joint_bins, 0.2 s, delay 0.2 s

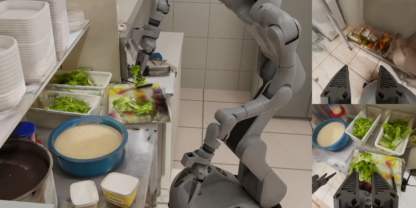R joints 104 -76 -166 -136 147 -22 -53, 450 -244 208, 37 7 -93, -6 -99 -10, 50. L joints 67 0 -1 -101 0 55 1, 436 241 -191, 48 2 -88, 2 -100 -1, 119. Base. Camera 1092 1434 1101, -34 -78 -52, -92 40 0

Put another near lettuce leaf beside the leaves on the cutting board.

129 127 127 127 128 129 128 103 128 128 128 128 128 128 128 253 128 128 128
